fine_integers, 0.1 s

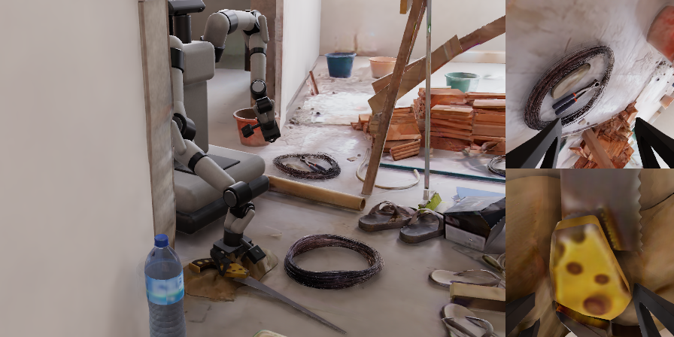R 402 -317 36, -13 3 -99, -12 -99 -2, 73. L 100 394 219, -30 65 -70, -64 41 65, 62. Camera 1239 -1474 866, -52 79 -34, 84 55 0
40215,-31684,3559,-31061,1848,2057,7255,10044,39371,21905,11989,-26326,-12204,6239

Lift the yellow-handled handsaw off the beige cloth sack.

40607,-31698,2992,-31126,1752,1920,7404,10055,39369,21907,11990,-26323,-12196,6363
